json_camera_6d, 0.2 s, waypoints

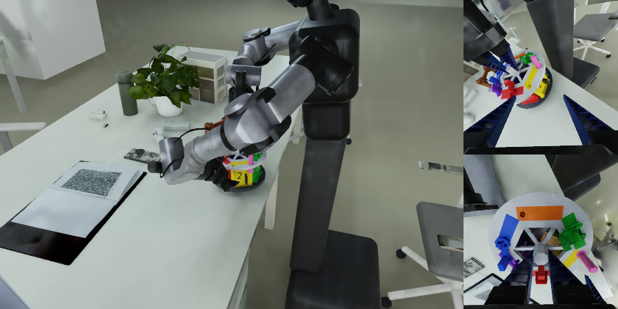R 25 -19 1306, 1 84 54, 63 42 -65, 28. L -7 55 1191, 58 9 81, 51 73 -45, 102. Camera 834, 0 -84 -54
{"right": {"position": [0.025, -0.019, 1.306], "rotation": [0.774, -0.351, 0.527, 0.633, 0.415, -0.654], "gripper": 0.028}, "left": {"position": [-0.007, 0.055, 1.191], "rotation": [0.635, -0.676, -0.375, 0.515, 0.732, -0.447], "gripper": 0.102}}

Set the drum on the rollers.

{"right": {"position": [0.024, -0.021, 1.303], "rotation": [0.774, -0.349, 0.528, 0.633, 0.424, -0.648], "gripper": 0.013}, "left": {"position": [-0.008, 0.055, 1.191], "rotation": [0.633, -0.677, -0.374, 0.516, 0.730, -0.447], "gripper": 0.103}}
